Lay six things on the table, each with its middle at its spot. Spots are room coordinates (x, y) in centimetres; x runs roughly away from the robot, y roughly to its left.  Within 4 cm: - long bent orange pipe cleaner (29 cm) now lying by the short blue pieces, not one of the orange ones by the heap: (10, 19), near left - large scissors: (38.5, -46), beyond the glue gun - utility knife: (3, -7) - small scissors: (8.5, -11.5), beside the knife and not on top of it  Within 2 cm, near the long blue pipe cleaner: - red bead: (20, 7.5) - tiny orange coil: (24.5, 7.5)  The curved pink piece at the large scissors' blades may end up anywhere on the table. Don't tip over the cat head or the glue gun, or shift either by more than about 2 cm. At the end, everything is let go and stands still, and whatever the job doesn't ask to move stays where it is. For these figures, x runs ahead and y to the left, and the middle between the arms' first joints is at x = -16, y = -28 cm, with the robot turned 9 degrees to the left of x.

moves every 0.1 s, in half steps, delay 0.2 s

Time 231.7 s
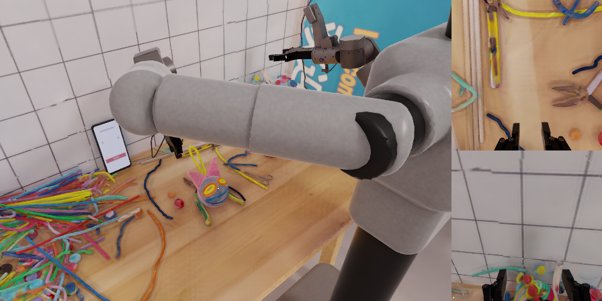C537 R543599516431528566569501572070e632624420 L466645442512598516554507416028e476556354

L545538590509504486500
L534546556504502491500
L521548528
L509528510
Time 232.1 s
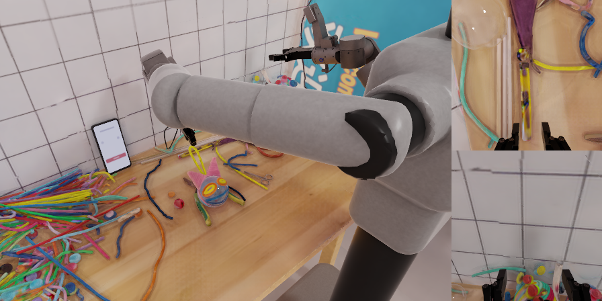C537 R543599516431528566569501572070e632624420 L474650458522595521551507414028e482563367

L505510505
hold
L504500501
L504500501
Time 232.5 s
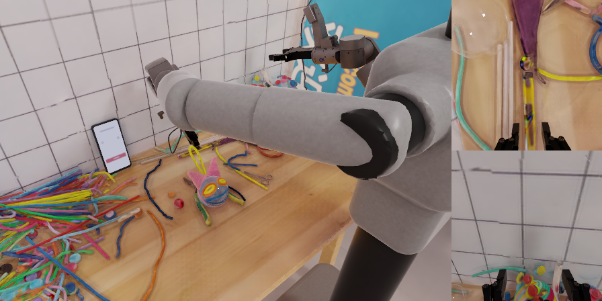C537 R543599516431528566569501572070e632624420 L475655460523595521552506415028e486567371

hold
hold
hold
hold
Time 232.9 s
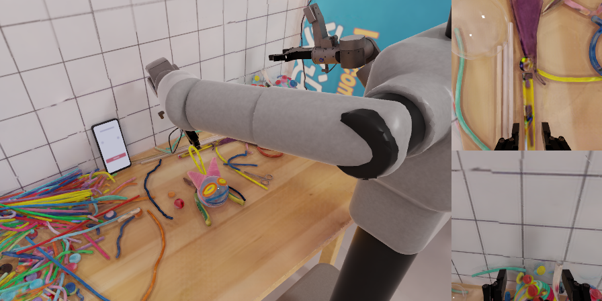C537 R543599516431528566569501572070e632624420 L475655460523595521552506415028e486567372

L501514504
L501530504498500499500
L505534503
L507530502
L504518501500500500472
L502508500500500500472
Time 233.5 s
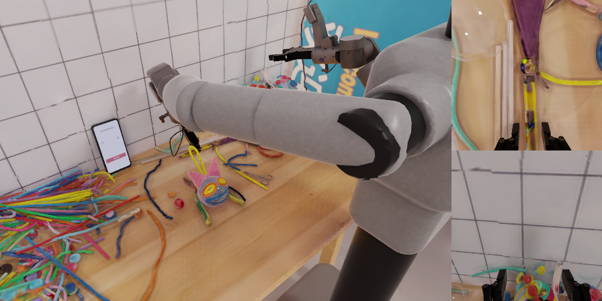C537 R543599516431528566569501572070e632624420 L476660461524595520552505415028e489570375

L500502500500500500485
L500500500500500500486
L500500500500500500486
L500500500500500500486
L500486500
L500472500
L499458496
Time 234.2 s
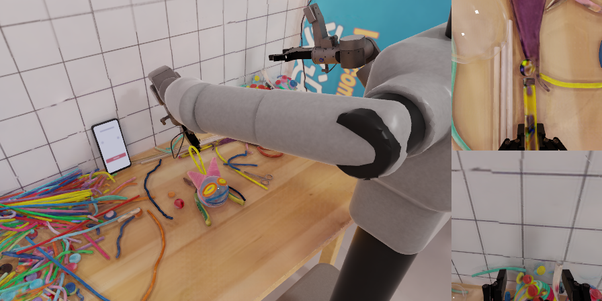C537 R543599516431528566569501572070e632624420 L476661461524595520552505415015e489570375

L502450491
L503454489
L504462491
L503480495
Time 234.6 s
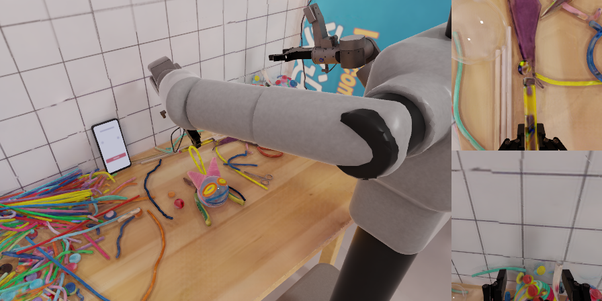C537 R543599516431528566569501572070e632624420 L477653460523595520552505415015e486566371

L500490498
hold
L498496500
L498498500
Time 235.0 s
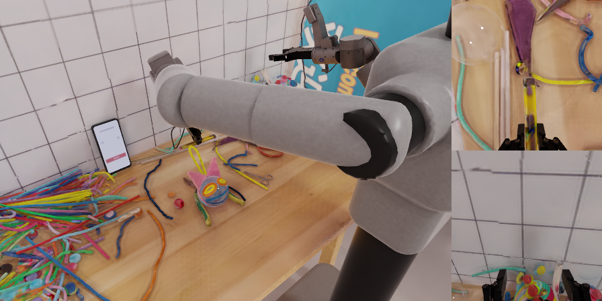C537 R543599516431528566569501572070e632624420 L477650459524595520552506414015e483563368

hold
L518492489
L540486480
L572478464
L593472453500504500490
L606468443500508500490
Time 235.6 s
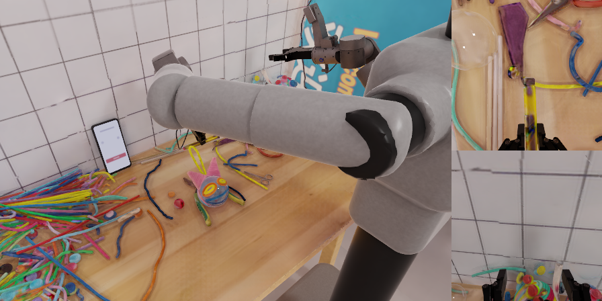C537 R543599516431528566569501572070e632624420 L485648455523595520553505415015e480561363

L609466441500508500490
L605470433500508500490
L602474428502510500490
L595480415501514498490e484510444
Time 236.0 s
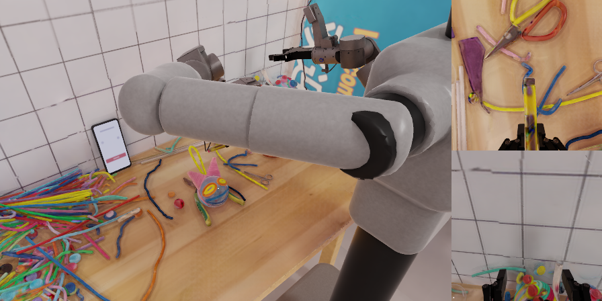C537 R543599516431528566569501572070e632624420 L506642443523595519550505413015e475558352

L586484407500518498490e486514444
L567498393500522498490
L550506385500526500490
L519520376500530500490
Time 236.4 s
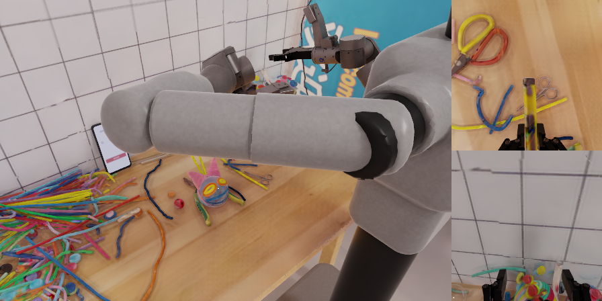C537 R543599516431528566569501572070e632624420 L523639424526595517539506408015e472558339

L501526376500534498490
L485532378498532499490
L483534381498532499490
L485542395498528499490e517512409
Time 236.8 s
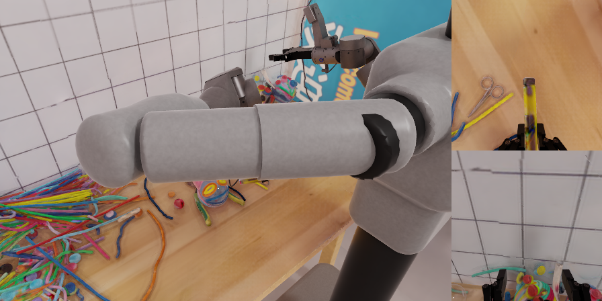C537 R543599516431528566569501572070e632624420 L524643400530595510515506401015e471557322

L486548407498522499490e518516423
L495558437498512499490
L501564463
L504550481
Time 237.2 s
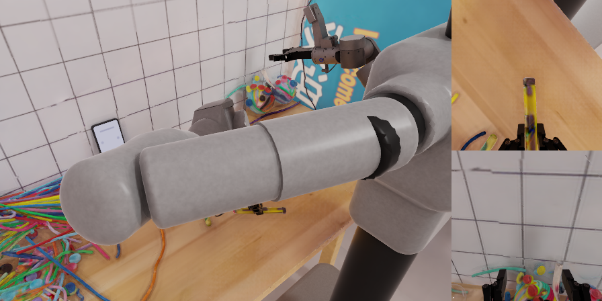C537 R543599516431528566569501572070e632624420 L520653382531595505498506400015e473559308

L503536489
L503518495500500498514
L503508495500500500514
L502504500500500500511
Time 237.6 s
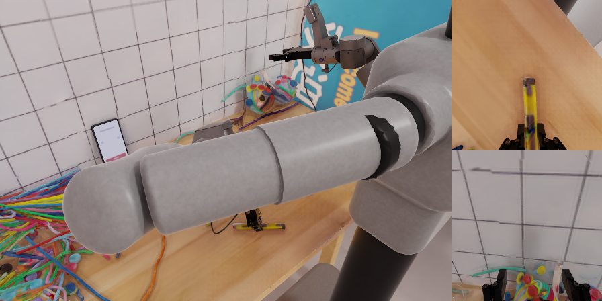C537 R543599516431528566569501572070e632624420 L521660380531595505499505400016e474561307

hold
hold
hold
hold
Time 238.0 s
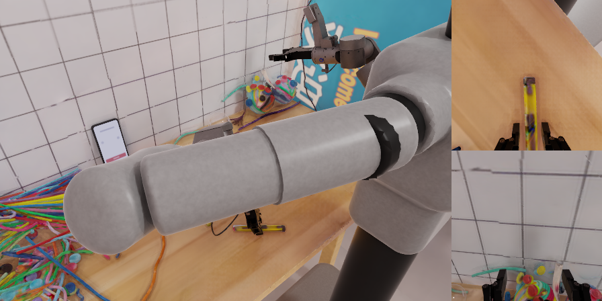C537 R543599516431528566569501572070e632624420 L521661380531595505499505400027e474560307

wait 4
L500476500
L500454500
L498440525501506504500
L498438544502510508500
L502456584503520514500
L506476608500528516500
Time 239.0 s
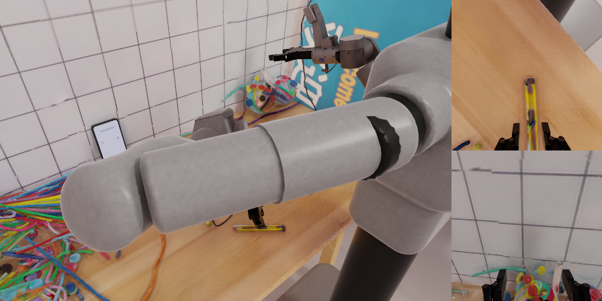C537 R543599516431528566569501572070e632624420 L521652382531595502496504400027e473559310

L509490621500532518495
L508498626503532520495
L508502626505534519494
L508504626505532519500
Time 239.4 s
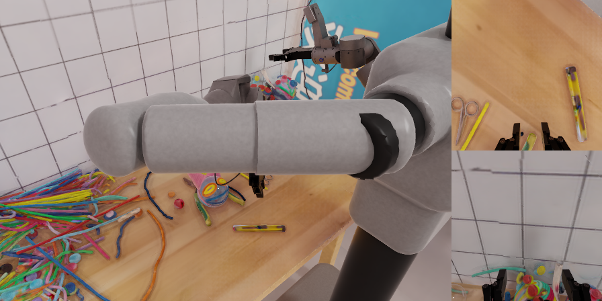C537 R543599516431528566569501572070e632624420 L523648405518598497473502404023e472557339

L507520605504526516500e545480619
L508534584503520514500e546482598
L498544542500510510500
L499546515
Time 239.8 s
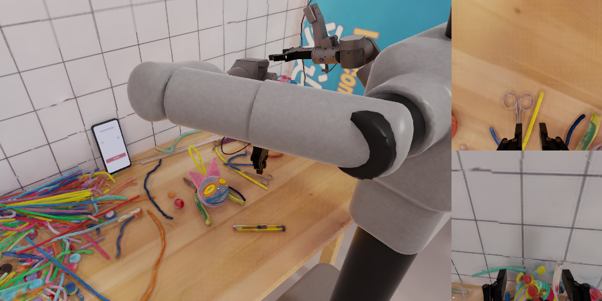C537 R543599516431528566569501572070e632624420 L525652427506600497455500411021e478556361

L498530500
L501510498e504494507
L500498502e503488503
L496498501
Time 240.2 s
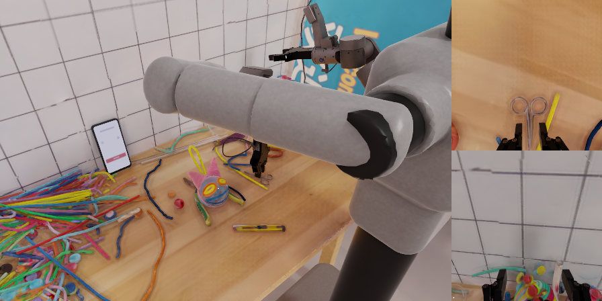C537 R543599516431528566569501572070e632624420 L525658429505600497454500411021e482557367

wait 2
L497502503
L493508506
L493512506
L496514501e507490511
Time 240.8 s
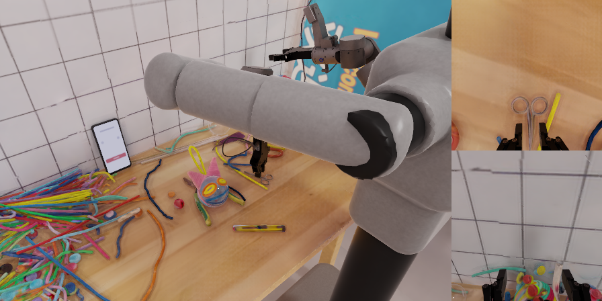C537 R543599516431528566569501572070e632624420 L525659429505600498454500411021e482556368

L500514500e507488511
L496510501
L500510500
L500510500
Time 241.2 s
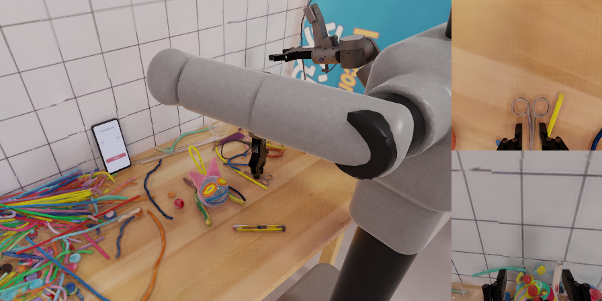C537 R543599516431528566569501572070e632624420 L524661430505600497454500411021e483556369

L500512498
L500512498
L500500500
hold
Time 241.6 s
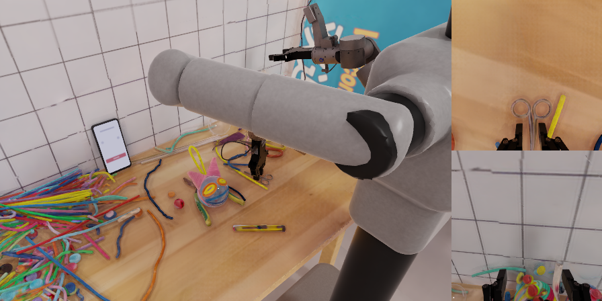C537 R543599516431528566569501572070e632624420 L524662430505600498453500411019e483556369

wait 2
L500506500
L500510500
L500508498500500500481
L499508496500500500481
L499506496500500500491
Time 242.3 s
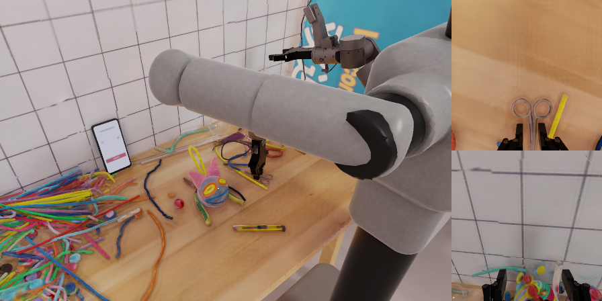C537 R543599516431528566569501572070e632624420 L525663431505600498453501412010e483556370

L499504496500500500491
L499504496498500500491
L499490496
L499476496
L498460492
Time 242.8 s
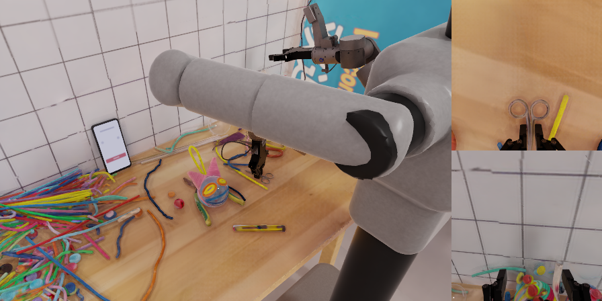C537 R543599516431528566569501572070e632624420 L524662430504600497453499412010e483556369

L495452489
L493458487
L493466487e494460485
L496482491e498470492
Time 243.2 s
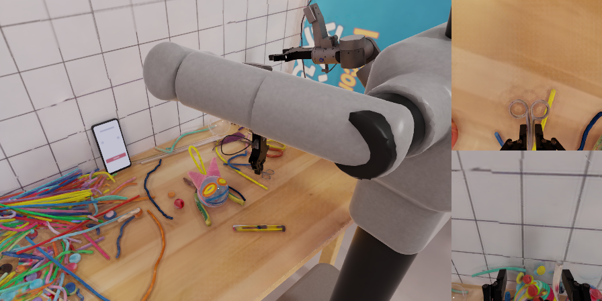C537 R543599516431528566569501572070e632624420 L524655428504600497453499412010e482552367

L493492498
hold
hold
hold
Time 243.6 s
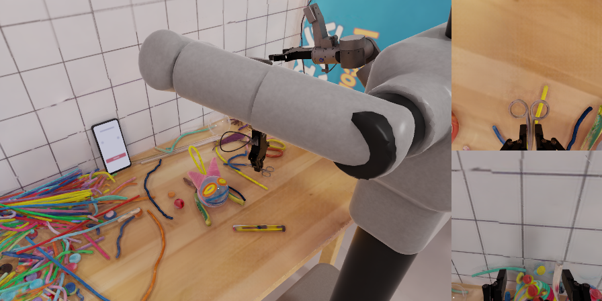C537 R543599516431528566569501572070e632624420 L524652426505600497453499412010e481548365

L499498488502490500491
L501498477502480500491
L502496456500468498491
L501494444500458498491
L501494436500454500491
L504494433500452500491
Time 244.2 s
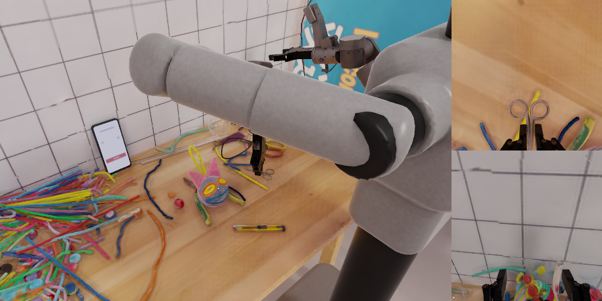C537 R543599516431528566569501572070e632624420 L523652420505600499471500404010e478548360

L506498431500452498491
L505502429500452498491
L508514438500460498491
L508526449500470498491
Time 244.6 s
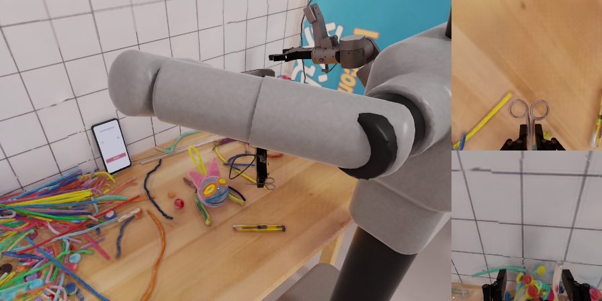C537 R543599516431528566569501572070e632624420 L523651405504600501512500401010e473551348

L508540465500486498491
L509550477
L505542486
L502530493
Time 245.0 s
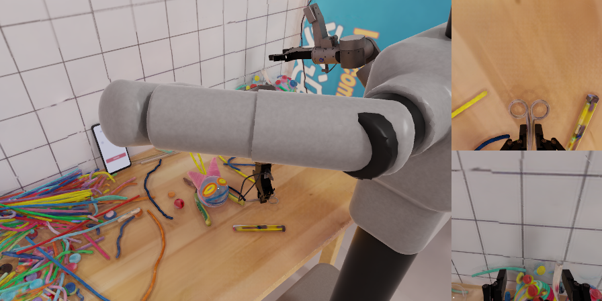C537 R543599516431528566569501572070e632624420 L524657399505600502524501403010e472556342

L502514500500500500514
L502506500500500500510
L502502500500500500507
hold
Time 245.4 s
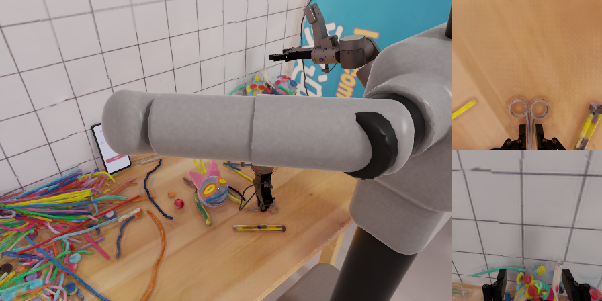C537 R543599516431528566569501572070e632624420 L524662397505600502525500403019e472559342

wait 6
L500480500
L500460500
L499436504
L497422505
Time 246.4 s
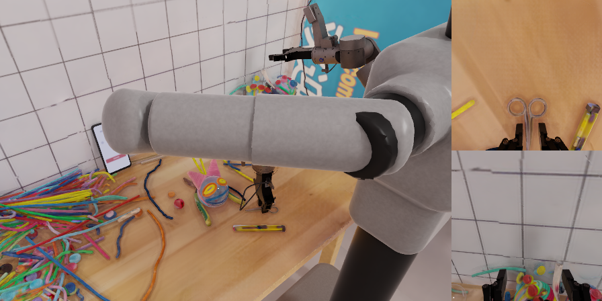C537 R543599516431528566569501572070e632624420 L525659397505600501524500403019e472557341

L495432505
L495446505
L498472500
L499490502
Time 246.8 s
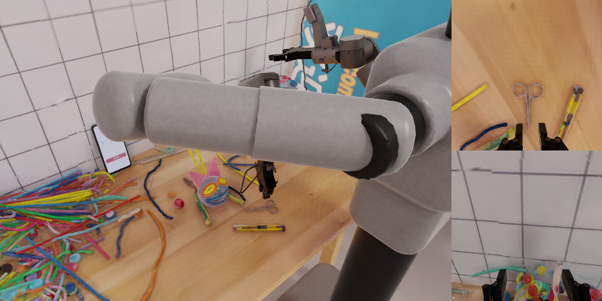C537 R543599516431528566569501572070e632624420 L525647397505600501524500403019e471551339

hold
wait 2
R490518494494496493500
R481534488489490488500
R467554481481484480492
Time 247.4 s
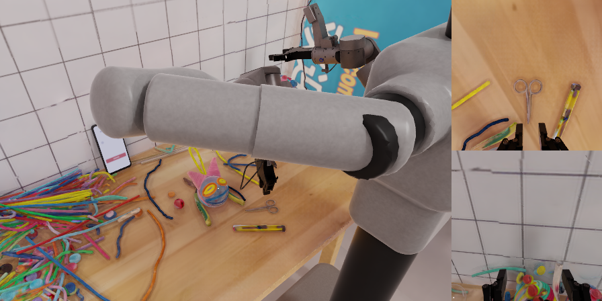C537 R543600515431529566569501572070e632624421 L524645397505600502524500403019e471549338

R459572477476480471492
R455572474478478468490
R457570475478480468494
R461566475480480470492
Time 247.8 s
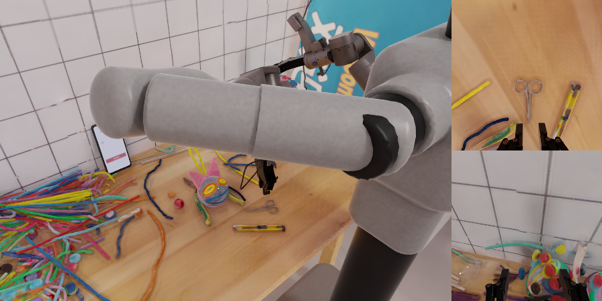C537 R535615510431553549558501581061e632620431 L524645397505600502525500403019e471549338

R465562474482480469494
R478566477482484461492e542386640
R481576472480482453494e512372633
R490588465480482445492e483356624
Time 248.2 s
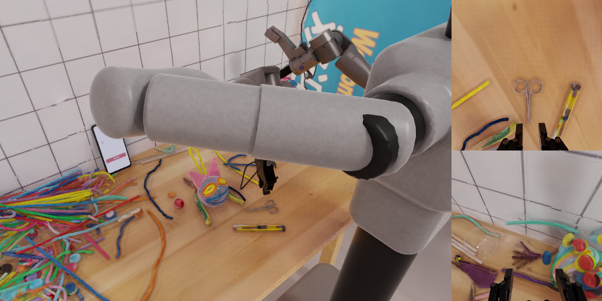C537 R526626502435569531547504588052e632608447 L524645397505600502525500403019e471549338

R497584470484482442495e453354602
R506564466487484446494e434358576
R512542464492488450500
R519522452493490456500
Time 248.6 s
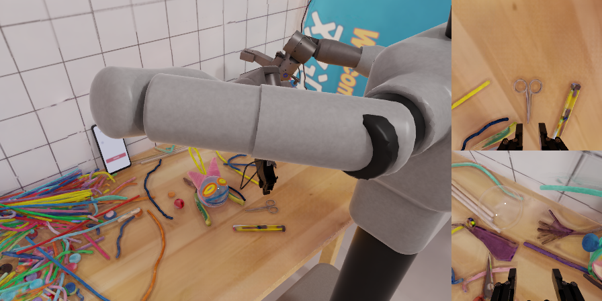C537 R524644490461592510536505593044e627586465 L524645397505600502525500403019e471549338

R528514438492492459500
R542506436494496458500
R549502432496498460500e443418493
R544512444498498467500
